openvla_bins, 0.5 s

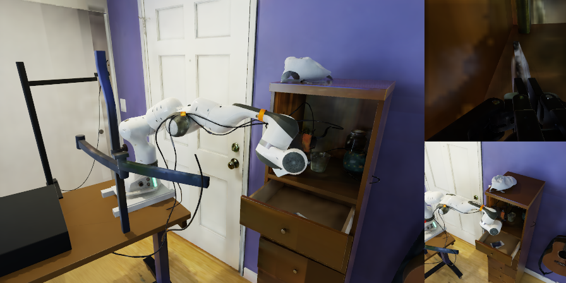R 371 74 1102, 33 2 94, 91 26 -33, 8. Camera 77, 0 -95 -31

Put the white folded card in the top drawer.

124 129 116 126 132 128 0
